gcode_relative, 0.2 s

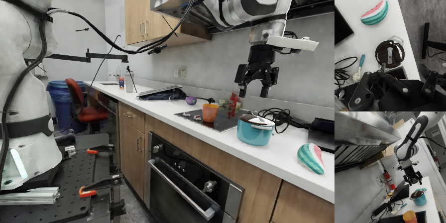R 659 -109 158, -1 0 -100, -100 9 1, 88. Camera 200 -465 233, 37 89 -26, 93 -37 5

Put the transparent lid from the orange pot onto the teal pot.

G91 G1 X-0.1 Y-0.5 Z0.6 A0.0 B0.0 C0.0 S88.2
